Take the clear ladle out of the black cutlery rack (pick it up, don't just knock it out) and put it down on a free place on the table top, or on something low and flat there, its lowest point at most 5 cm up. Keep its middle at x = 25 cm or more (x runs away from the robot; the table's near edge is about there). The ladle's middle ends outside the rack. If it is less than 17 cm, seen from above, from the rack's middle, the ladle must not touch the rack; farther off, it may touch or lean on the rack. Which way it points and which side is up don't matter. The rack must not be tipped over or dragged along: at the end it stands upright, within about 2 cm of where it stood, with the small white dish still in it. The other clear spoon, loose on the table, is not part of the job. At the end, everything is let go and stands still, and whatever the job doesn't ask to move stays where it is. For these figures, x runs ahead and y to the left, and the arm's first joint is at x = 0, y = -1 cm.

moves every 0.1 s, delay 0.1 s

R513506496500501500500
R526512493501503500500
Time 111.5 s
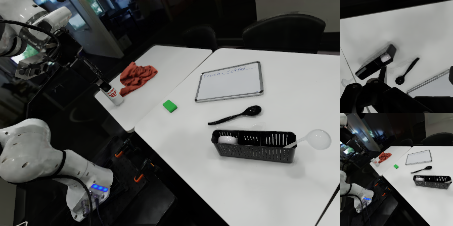C540 R432551351525596493452519586089e311492296

R539518489501504499500
R538517489500504499500
R541518488500506499500
R543517488501508498500
R548516487502510498500
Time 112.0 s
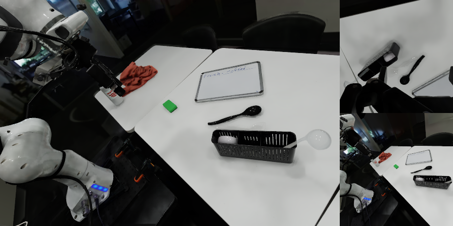C540 R443558348525597494457516589089e317487300

R541512488501510498500
R542513488501511498500
R545514488501512498500
R549516487502513498500
R542513488501511498500
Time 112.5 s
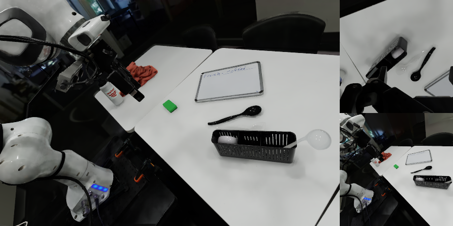C540 R456564344526597495469513594089e328481307

R544514488501511498500
R546515488501512498500
R549517487502513497500
R542514489501511498500
R543516489501511498500
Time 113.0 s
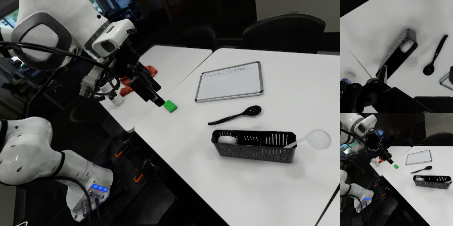C540 R469570340526596494482511598089e341476313

R545516489502512498500
R549518489503513498500
R541515490502511499500
R542517491503511499500
R545518492504512498500
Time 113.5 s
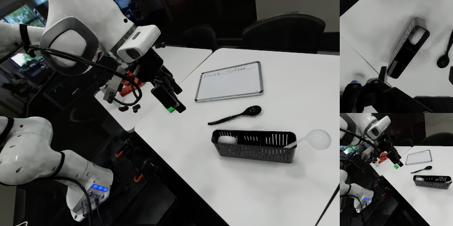C540 R482577336527596492494510599089e354475318

R549520491504514498500
R541517492503512498500
R543518491503512498500
R545519491504512498500
R548520490504513498500
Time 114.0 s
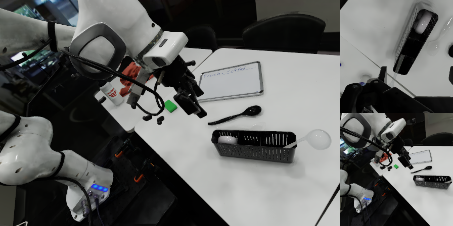C540 R495583333528596493507506600089e368476324

R541517491503511498500
R543519491503511498500
R545521491503512498500
R548522490504514498500
R541519491503511498500
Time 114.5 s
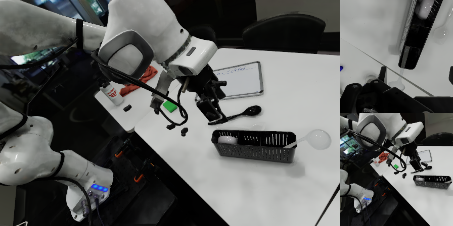C540 R508591329528596493520502598088e382480328

R543521491503512498500
R545522491503512498500
R548524490504514498500
R541520492503511498500
R542523492503511497500
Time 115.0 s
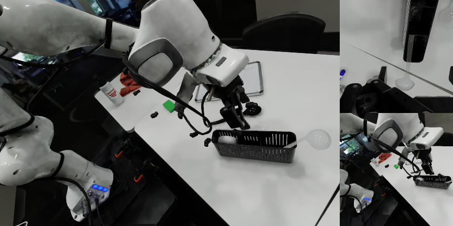C540 R520598325528596492533498594088e395487332

R544525492503512497500
R545526492504512497500
R540523494503511498500
R536524495503508498500
R531522497503506498500
